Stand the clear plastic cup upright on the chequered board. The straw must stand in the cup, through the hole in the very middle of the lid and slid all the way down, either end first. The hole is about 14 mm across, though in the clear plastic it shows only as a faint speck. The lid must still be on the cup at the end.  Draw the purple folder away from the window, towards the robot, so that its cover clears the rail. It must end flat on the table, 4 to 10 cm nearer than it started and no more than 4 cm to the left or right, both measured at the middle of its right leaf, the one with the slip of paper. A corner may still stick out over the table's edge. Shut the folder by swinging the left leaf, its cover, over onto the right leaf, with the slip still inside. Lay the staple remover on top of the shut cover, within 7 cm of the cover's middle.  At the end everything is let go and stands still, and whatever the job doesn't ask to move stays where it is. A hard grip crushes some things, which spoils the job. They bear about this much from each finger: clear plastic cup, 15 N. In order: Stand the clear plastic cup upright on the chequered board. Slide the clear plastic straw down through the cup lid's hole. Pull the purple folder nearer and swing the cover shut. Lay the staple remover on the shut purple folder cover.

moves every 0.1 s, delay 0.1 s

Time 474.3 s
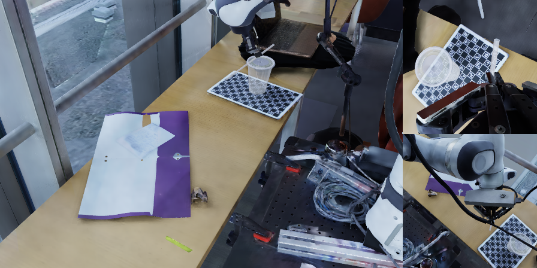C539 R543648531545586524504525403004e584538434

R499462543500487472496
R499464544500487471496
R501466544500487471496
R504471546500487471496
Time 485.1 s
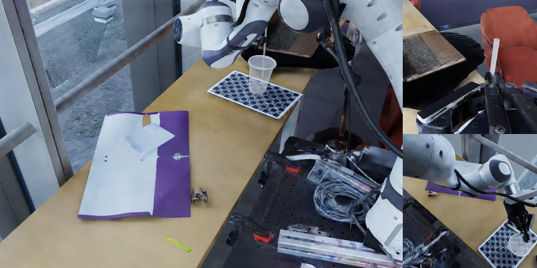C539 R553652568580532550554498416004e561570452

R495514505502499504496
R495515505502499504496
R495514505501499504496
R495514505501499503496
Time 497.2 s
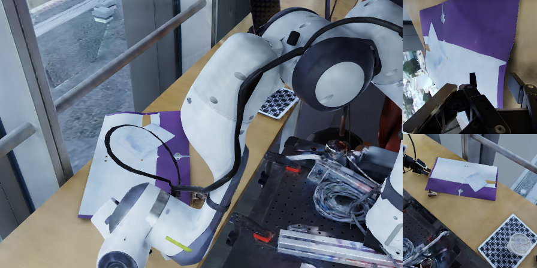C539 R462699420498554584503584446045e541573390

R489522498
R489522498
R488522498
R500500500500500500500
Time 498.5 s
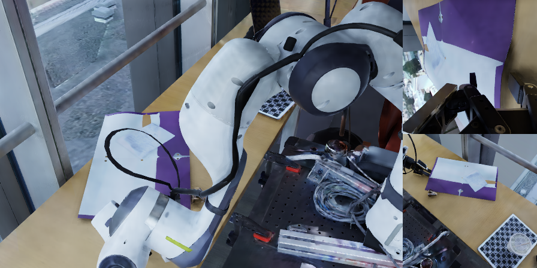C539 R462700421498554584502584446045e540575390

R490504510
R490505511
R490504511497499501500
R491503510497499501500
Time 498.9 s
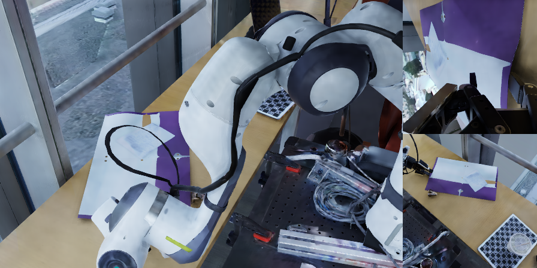C539 R461700424498553585502585447045e540575391

R492498508497499500500
R493493506
R494485505
R496479506497499499500
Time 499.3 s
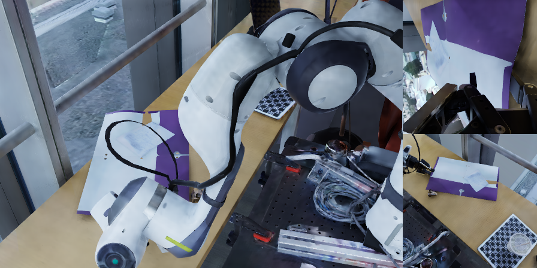C539 R460699426498553585501585447045e540575392

R498470509497499499500
R500463512497499499500
R501455518497499498500
R502449522496499498500
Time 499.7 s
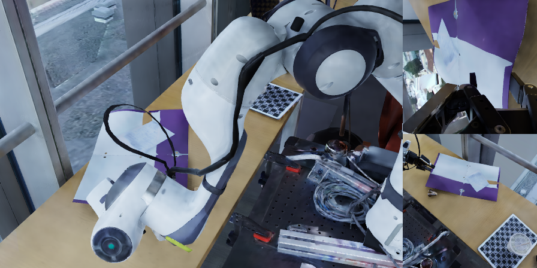C539 R458690429497554584500584446045e543568394

R502447529493499498500
R503447534490499498500
R504452539481499497460
R505457542474500497460
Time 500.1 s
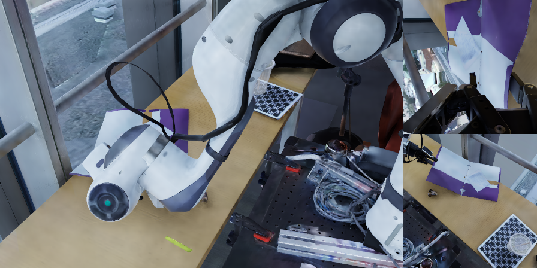C539 R457673437497556583500583444043e550557399

R504462546465500497460
R503464547460499498468
R501469547457498499479
R499472547457498500489
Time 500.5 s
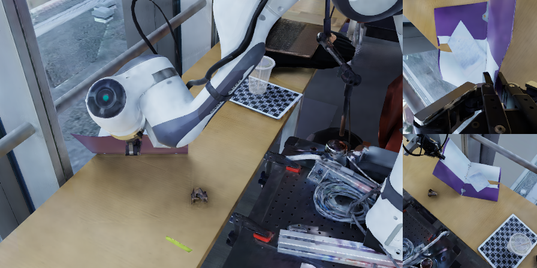C539 R459661453501579561501561421007e560547411

R496479545461498501500
R490483543465498502500
R486489538468502503500
R485493534470506503498
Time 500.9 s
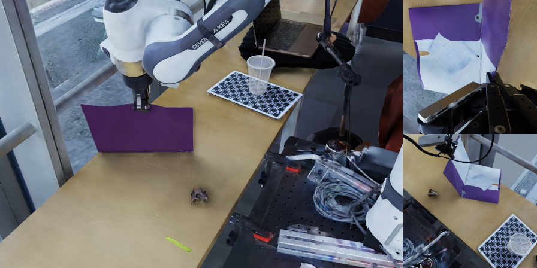C539 R462654468502596528500528404002e568543423

R487498529471511503498
R488502526472514504498
R492505523473516505498
R496506521475518506498
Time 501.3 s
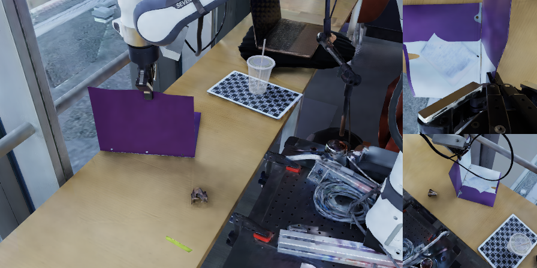C539 R464652478502600503488503401002e569546432

R502507519475519507498
R507507517475520508498
R510509514477519509498
R512510512479517509498
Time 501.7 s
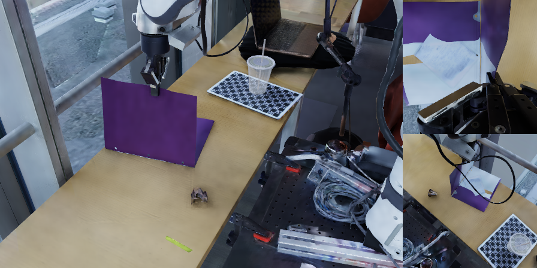C539 R468653484495598483468482407002e571549439

R508508507483512508498
R504507503488508506498
R497504499492504505498
R493503497494502504498
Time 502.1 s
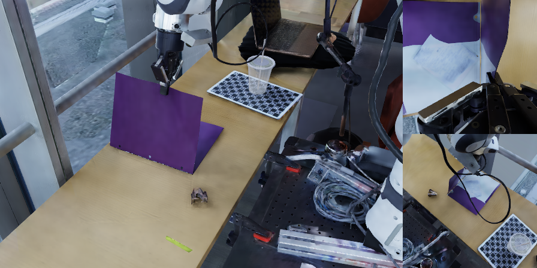C539 R473655488487595471457468416002e574549444

R491502496496501504498
R491502497496501504498
R492502498496501504498
R492502499496501504498
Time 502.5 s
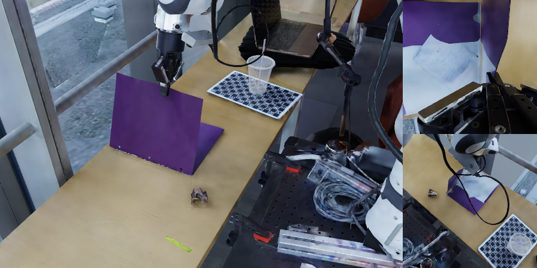C539 R473655487487594469456467417002e575549444

R493501502497500504498
R494501504499500503498
R494499505
R495498504
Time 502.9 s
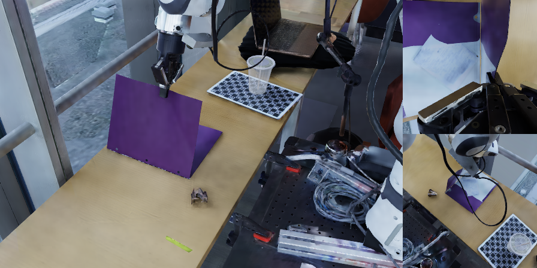C539 R472656486484593466456463418002e575550445

R495498503
R496499502
R498499502
hold
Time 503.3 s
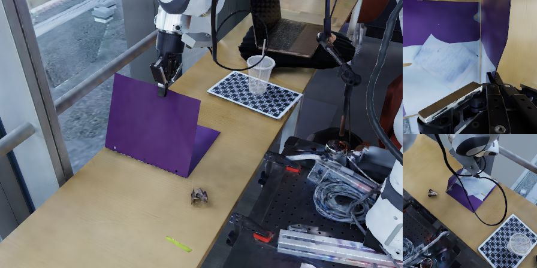C539 R471656487483593467457463418002e575550445

hold
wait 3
R501501500499500500498
R502501501
R507510513492501508538
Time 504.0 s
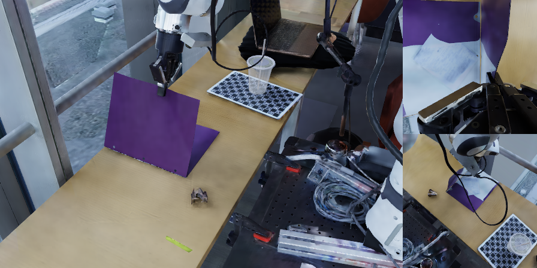C539 R471656487483593467457463418002e575551446

R512517525485503515538
R519529538482505518535
R523538545481506518525
R520544543483505517516
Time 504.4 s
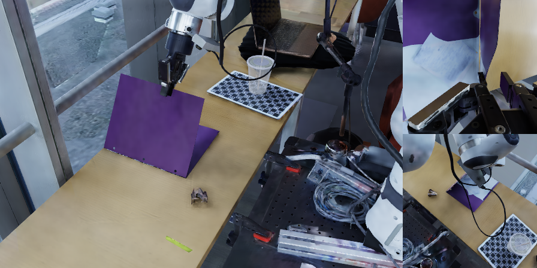C539 R475660494471586457460448424029e578554452

R514545537484504516506
R508545530486503513500
R505545525487503511500
R502542520490502509500
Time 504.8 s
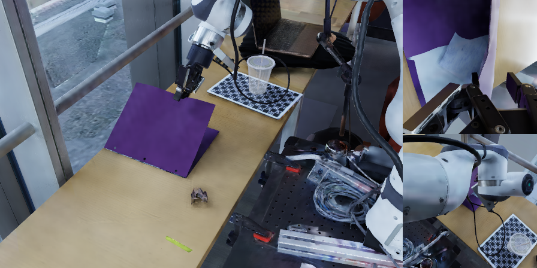C539 R481673506458575449464435433040e582565464

R501540517492501507500
R500536513495500505500
R499533511496500503500
R499528508497499502500
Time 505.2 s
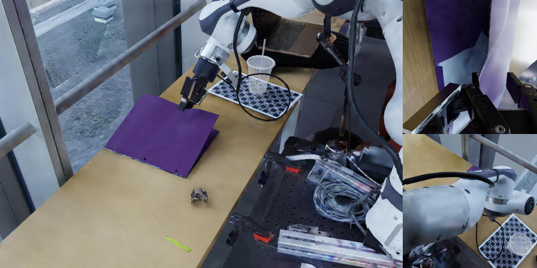C539 R484689512452568445467428439040e583579472

R500525506
R503520507
R505516509
R509510513
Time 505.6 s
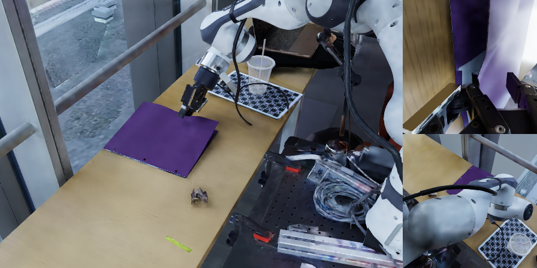C539 R483696514450566444468426441040e582587474

R512505516
R514502517500498498500
R515501517500498498500
R513502512500497497500
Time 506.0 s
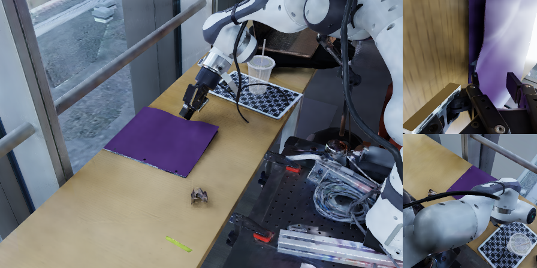C539 R484698518449565444469425441040e582591475

R512502508499497497500
R509503504499497497500
R508503501499498497500
R507503500500498497500
